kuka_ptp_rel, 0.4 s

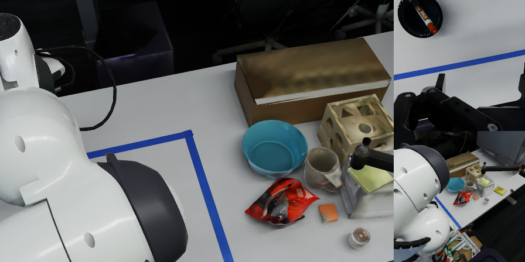R joints 3 -21 8 -145 6 135 17, 457 101 307, 18 8 -98, 18 98 11, 89. Camera -249 -48 1129, 59 -18 -79, -29 -96 0

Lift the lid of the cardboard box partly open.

PTP_REL {A1 -7.73, A2 1.65, A3 0.77, A4 -3.87, A5 -9.74, A6 9.10, A7 8.61}
GRIP(46.3)
